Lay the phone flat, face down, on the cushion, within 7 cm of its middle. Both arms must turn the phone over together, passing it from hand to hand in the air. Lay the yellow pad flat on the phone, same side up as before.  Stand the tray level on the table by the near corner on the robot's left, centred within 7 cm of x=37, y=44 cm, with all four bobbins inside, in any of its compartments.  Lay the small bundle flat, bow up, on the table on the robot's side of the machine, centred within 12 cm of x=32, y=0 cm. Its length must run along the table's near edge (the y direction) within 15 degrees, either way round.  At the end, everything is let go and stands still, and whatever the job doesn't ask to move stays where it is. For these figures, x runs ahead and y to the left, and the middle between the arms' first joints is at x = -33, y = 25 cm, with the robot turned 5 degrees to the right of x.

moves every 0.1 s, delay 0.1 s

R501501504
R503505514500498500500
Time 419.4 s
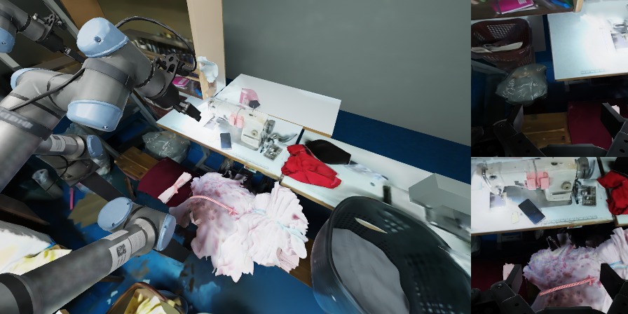C552 R462596370529586541583499444088 L318594467528586543582502443087

R506512531499495501500
R509520547499492501500
R513529560499491501500
R517538569499489501500
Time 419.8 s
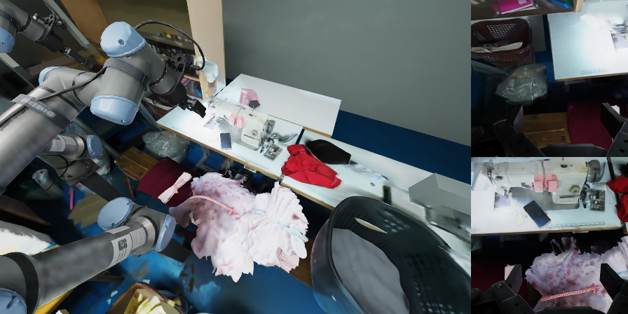C552 R465600382526587543586499450088 L318594467528586543582502443087

R521551575499487501500
R523562578499486501500
R525572577500485501500
R526584572500484501500
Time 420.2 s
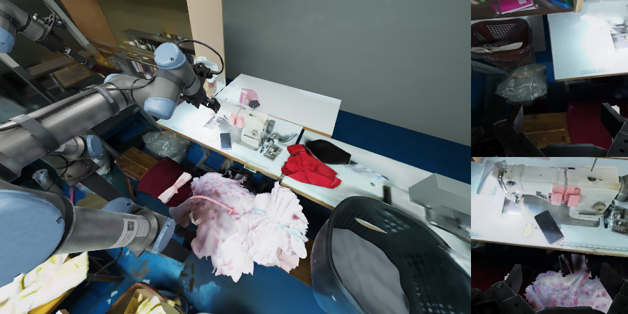C552 R473623413516588546594500467088 L318594467528586543582502443087

R527591566502484501500
R525598558502484501500
R523604547502484500500
R520605536503484500500
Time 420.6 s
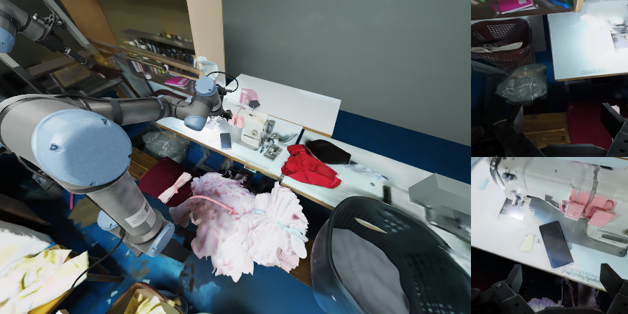C552 R483658435505586550599502487088 L318594467528586543582502443087

R516602525504485500500
R511597515504487500500
R508588507503488499500
R505577501503490499500
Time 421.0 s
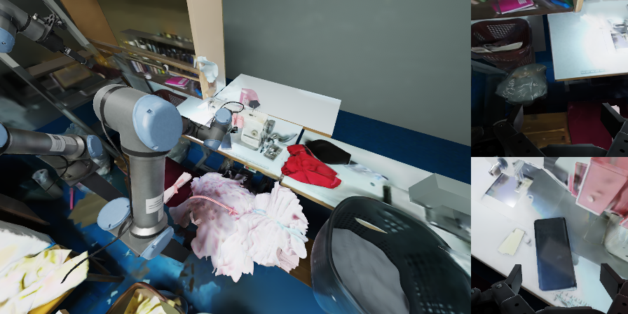C552 R487689442497584554600501503088 L318594467528586543582502443087

R502563497503491499500
R501546496503494500500
R500529496501496500500
R500513498
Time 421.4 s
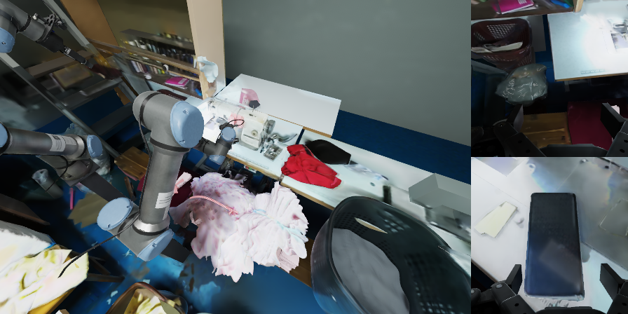C552 R488711442492582557599500513088 L318594467528586543582502443087

R500503500
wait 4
R499501500500501500500
R498501500
R497502500500502500500
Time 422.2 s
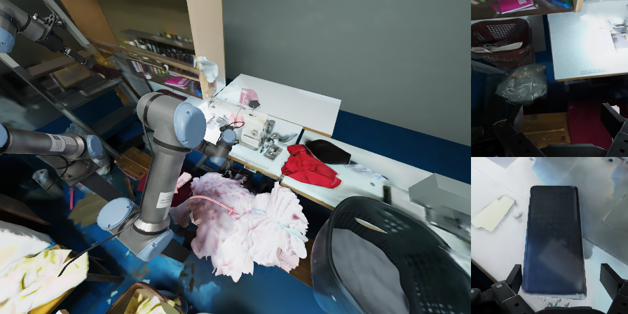C552 R488713441492582556599500514088 L318594467528586543582502443087

R497502499
R496501499
R496501499
R497500500500501500500
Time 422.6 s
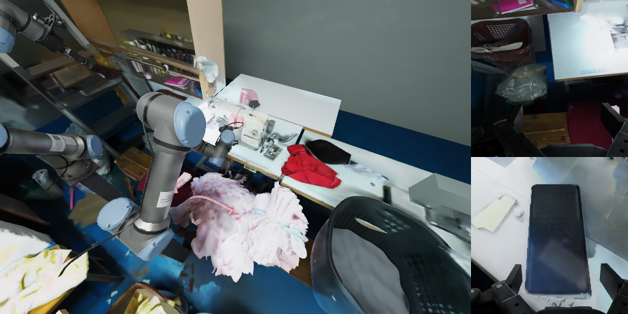C552 R487713441493582556599500512088 L318594467528586543582502443087

R499500500
R499501500
R500502500
R499503500
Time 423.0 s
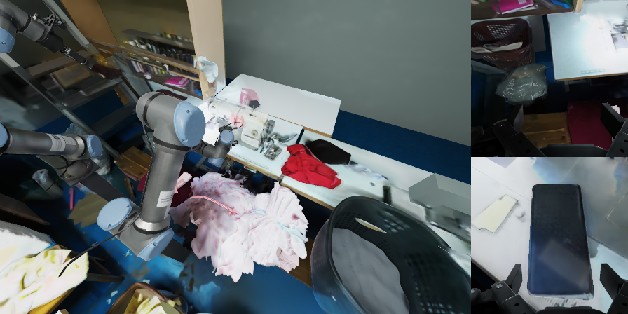C552 R486713441493582557599500511088 L318594467528586543582502443087

R500504500
R500503500
R500503500
R500502500
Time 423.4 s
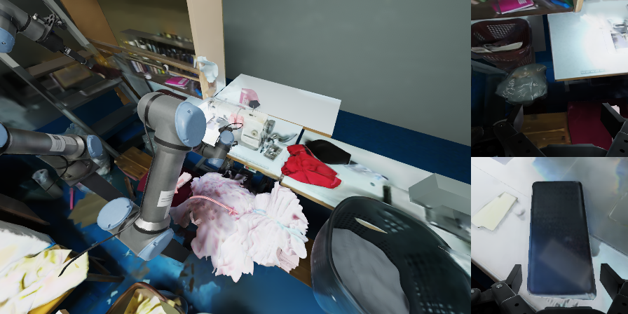C552 R486715441493582557599500511088 L318594467528586543582502443087

R500503500
R500502500
R500502500
R500502501
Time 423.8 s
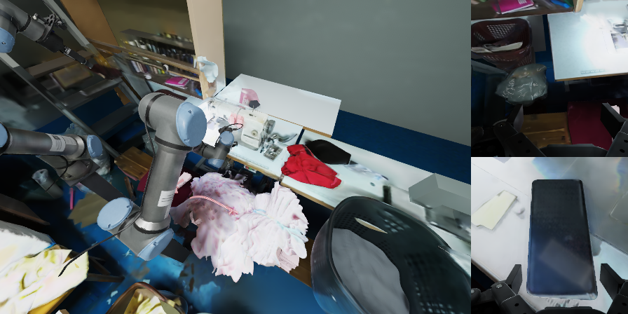C552 R486716441493582557599500511088 L318594467528586543582502443087

R500503501
R500503501
R500503500
R500503500
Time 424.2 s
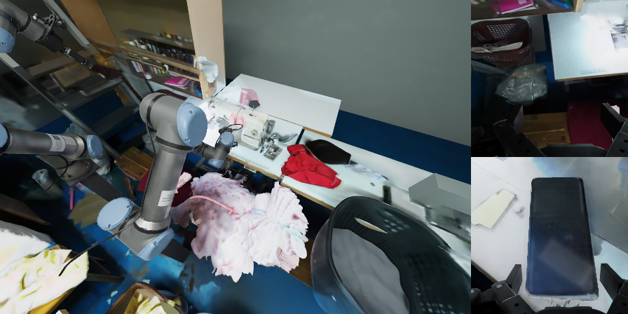C552 R486717441493582557599500511088 L318594467528586543582502443087

R500500500
hold
R500499499
R500498500
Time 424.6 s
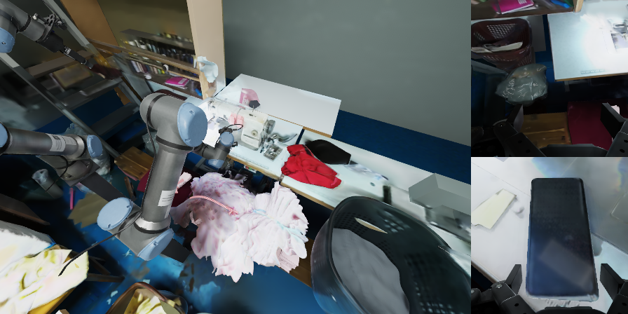C552 R486717441493582557599500511088 L318594467528586543582502443087

R500497500
R500497501
R500498501
hold
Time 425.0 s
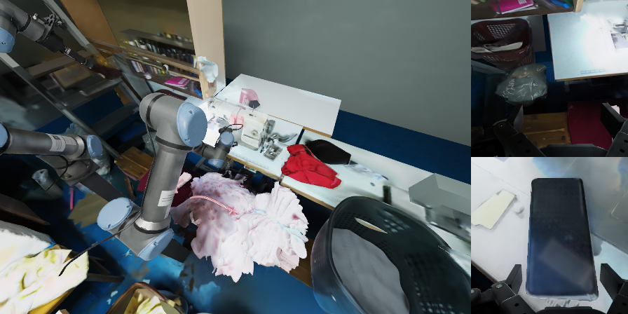C552 R486716441493582556599500511088 L318594467528586543582502443087

hold
R500496501
R500494501
R500495500501500500460
R500498500500500500460
R500500499500500500460
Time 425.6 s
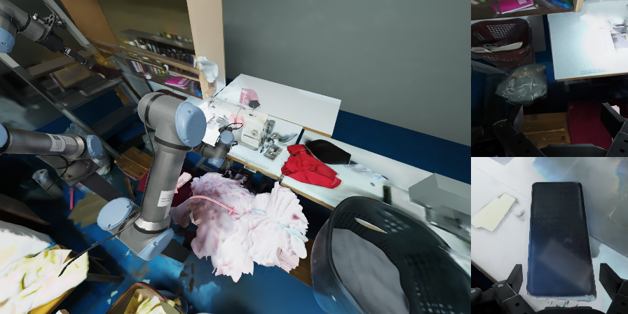C552 R486715442493582557599500511081 L318594467528586543582502443087

R500501499500500500460
R500501499500500500460
R500501499500500500460
R500499498
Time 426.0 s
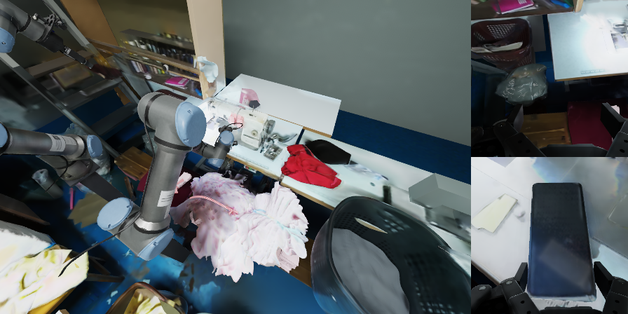C552 R486715442494582557599500511076 L318594467528586543582502443087

R499496498
R492489492497503503490
R485482486495505506490
R473473486491509510490
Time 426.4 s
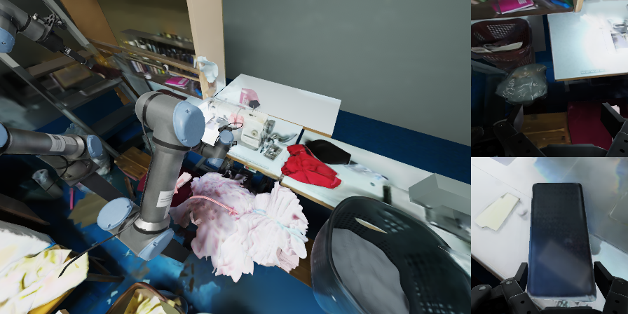C552 R483712439492584554600504508076 L318594467528586543582502443087

R466468489490510512490
R460463497488512514490
R460462501488512514490
R459460506488512514490
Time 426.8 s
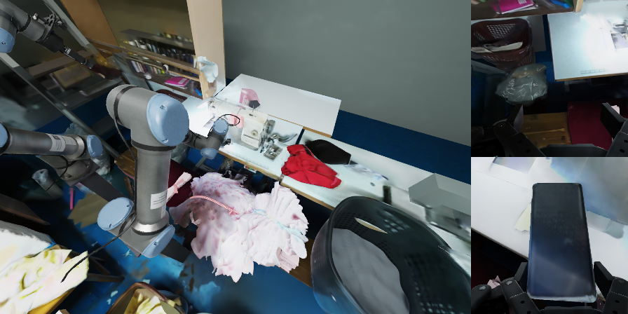C552 R472702436486588545598518495076 L318594467528586543582502443087

R460459507488512514490
R460459507488512514490
R459459506488513514490
R459459506488512514490
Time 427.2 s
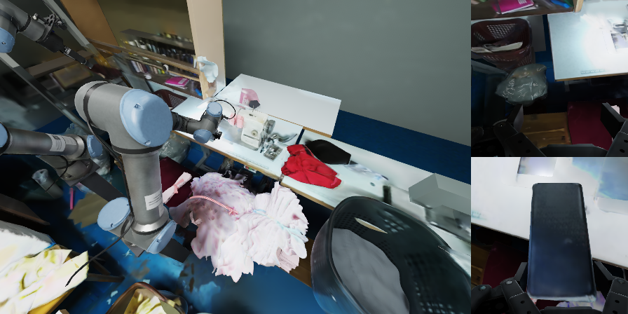C552 R457688438475591533591533475076 L318594467528586543582502443087

R459459506488512514490
R459459506488512514490
R459459506488513514490
R459458506488512514490
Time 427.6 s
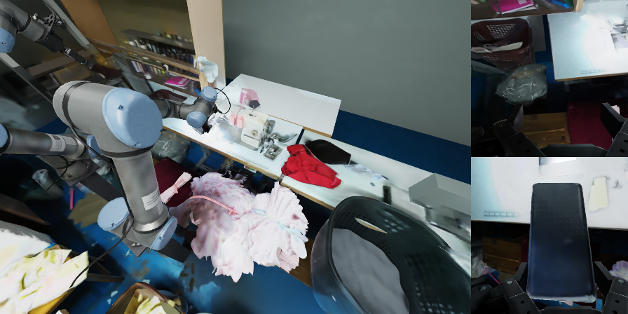C552 R442673439463590523578543456076 L318594467528586543582502443087

R459459506488512514490
R459459506488512514490
R459459506488512514490
R459458506488512514490
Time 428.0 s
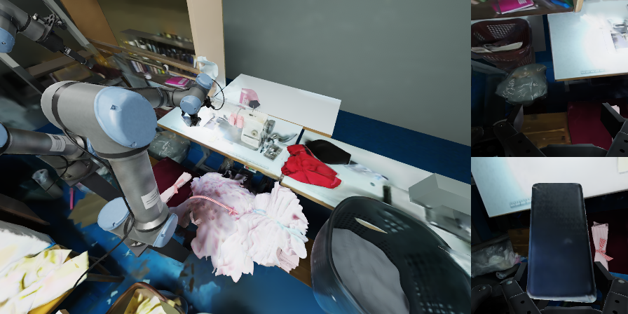C552 R427659441450585516562547437076 L318594467528586543582502443087

R458459506488512514490
R459459506488513514490
R459459506488512514490
R459458506488512514490
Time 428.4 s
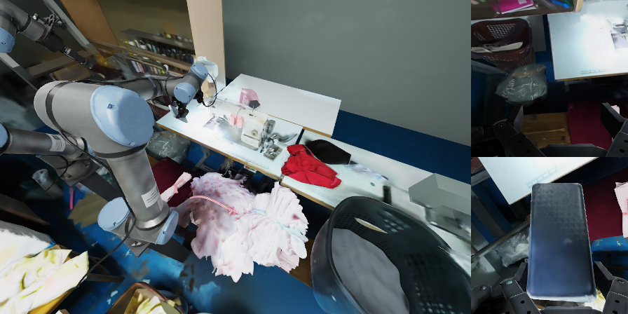C552 R412644443438577512542545421076 L318594467528586543582502443087

R458458506488512514490
R459459506488513514490
R459459505488512514490
R461460505489512514490
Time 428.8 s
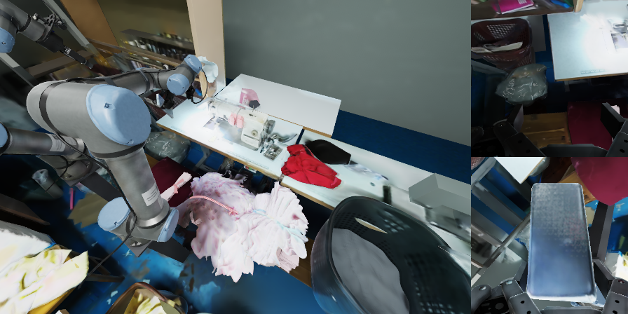C552 R397630446427567511521537410076 L318594467528586543582502443087

R461460505489511513490
R471470504492509510490
R479479503494506507490
R491490502498503503490
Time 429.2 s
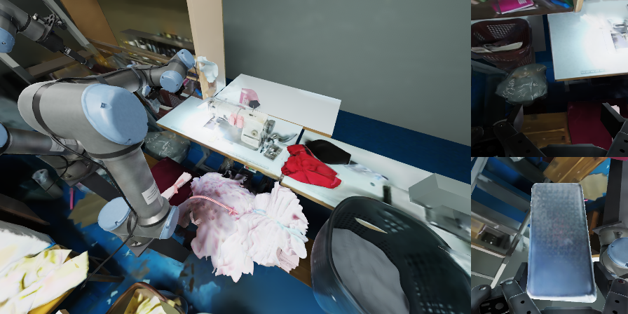C552 R385618447419557513504527404076 L318594467528586543582502443087

R495495500
R499499500
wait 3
L505503502501502499500
L518511507503509497500
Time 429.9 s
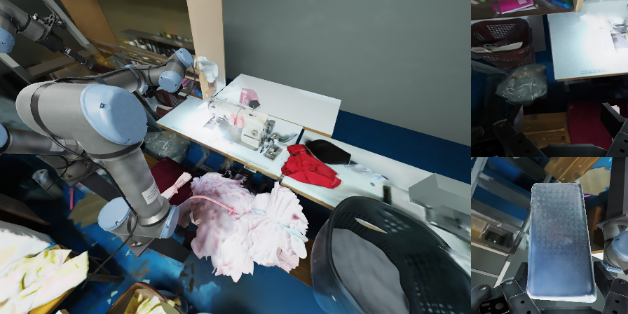C552 R383616448418556514501526403076 L318594468528585544582502443087

L538522512506519495500
L558532512510528493500
L572538506513534490500
L581541495515538488500
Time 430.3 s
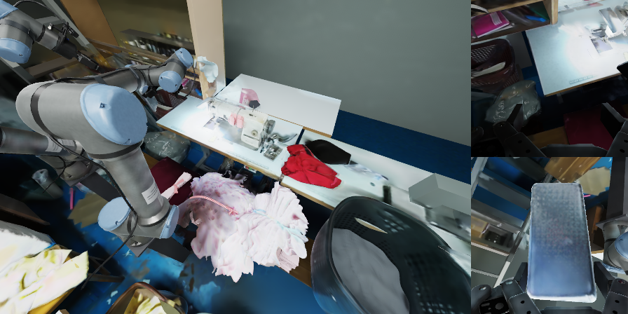C552 R383616448418556514501526403076 L333602471545579542566503425087

L582541481517539487500
L579538467518538486500
L569533457517534486500
L557526454515529487500
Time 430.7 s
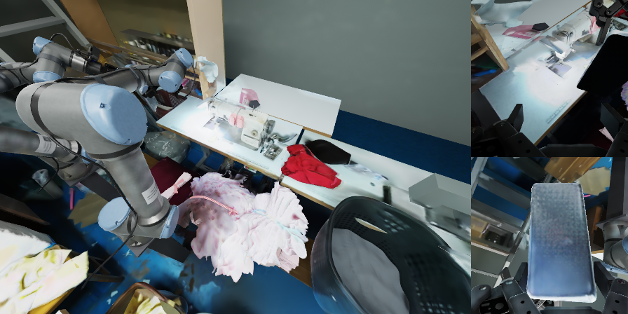C552 R383616448418556514501526403076 L362617463574561528525514404087

L541519458512522490500
L525512471508514493500
L510505486503506497500
L503502496
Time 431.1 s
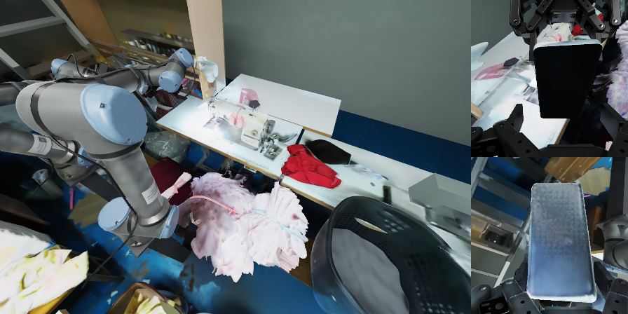C552 R383616448418556514501526403076 L376623450586548515502526403087

L500500499
hold
hold
hold
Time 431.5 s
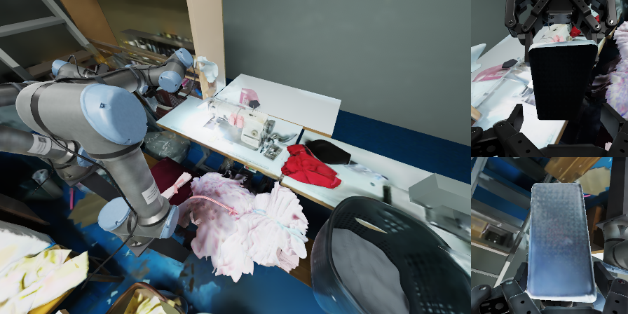C552 R383616448418556514501526403076 L376623449587548514502525403087

hold
L502501501
L508505503
L517509505
L523514505
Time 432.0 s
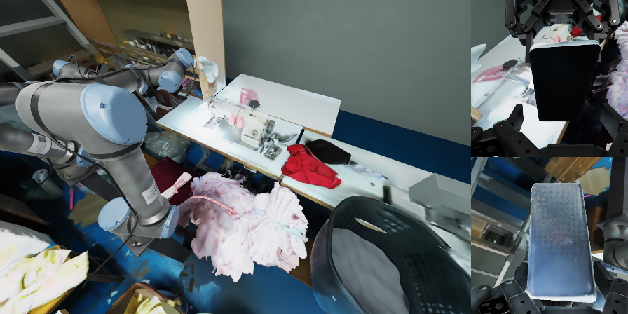C552 R383616448418556514501526403076 L378624450587548514502526403087

L526515503
L523513501
L517509500
L508504500
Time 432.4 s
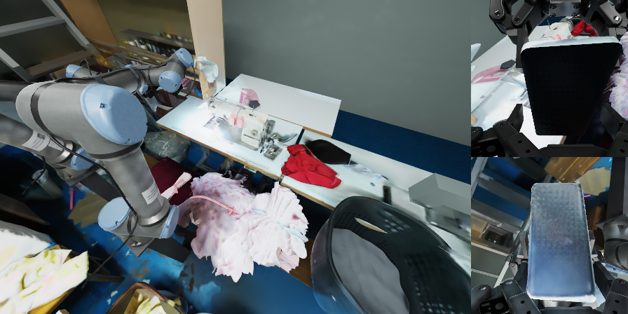C552 R383616448418556514501526403076 L386629451587548514502526403087

L502501500
hold
hold
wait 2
L500500500500500500460
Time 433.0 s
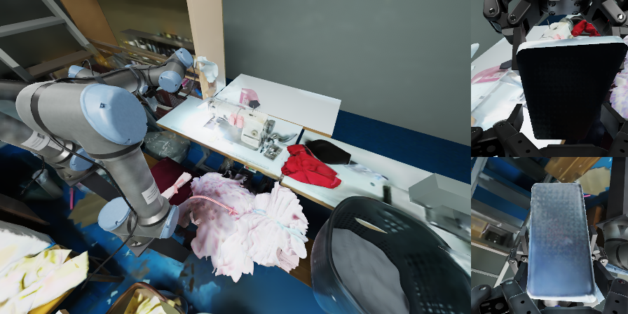C552 R383616448418556514501526403076 L388629451587548514501526403087

L501500500500500500460
L501500500500500500460
L500500500501500500460
L500500500501500500460
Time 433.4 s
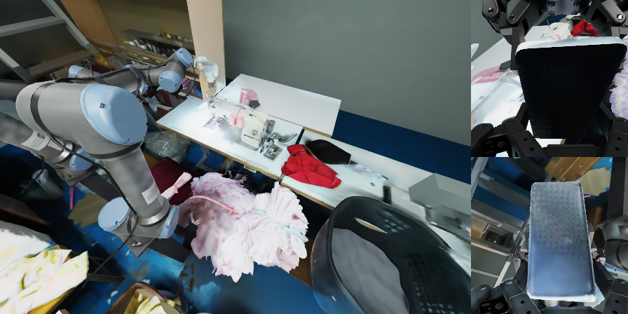C552 R383616448418556514501526404076 L388629451587548514501526403076

L500500500500500500460
hold
hold
hold
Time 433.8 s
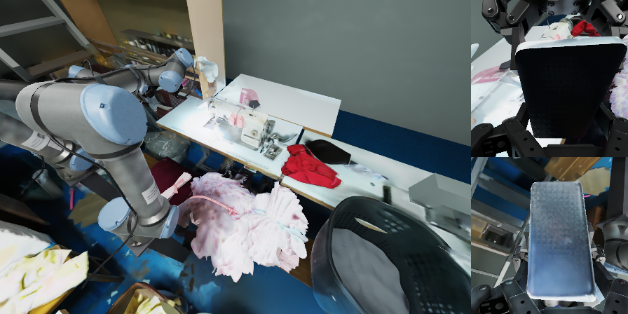C552 R383616448418556514501526403076 L388629451587548514501526403076

hold
R500500500500500500514
R500500500500500500512
R500500500500499500512
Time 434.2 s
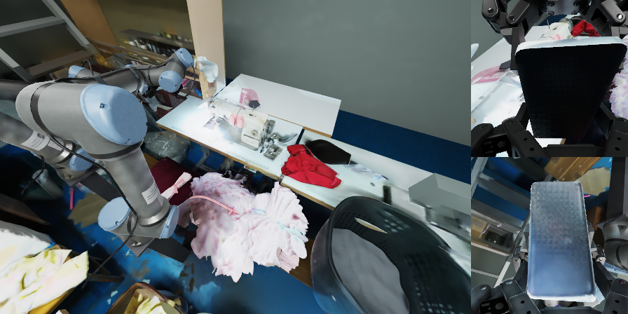C552 R383616448418556514501526403080 L388630451587548514501526403076

R500500500500499500508
R515490498
R529481496
R545469493500501500461
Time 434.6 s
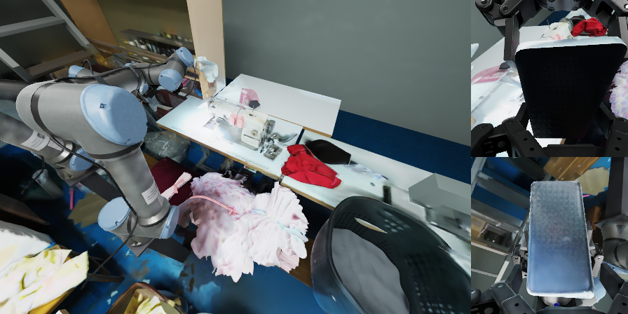C552 R388613447418556513502526403088 L388630451587548514501526403076

R549464492500500500461
R535475494501500500463
R515489498501500500479
R501502500500500500494
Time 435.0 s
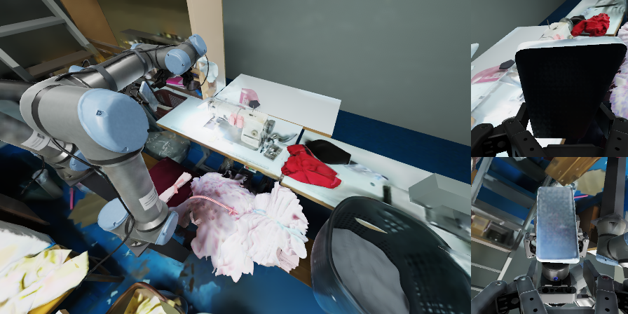C552 R400604445418556514502526404052 L388629451587548514501526403076

hold
hold
hold
hold
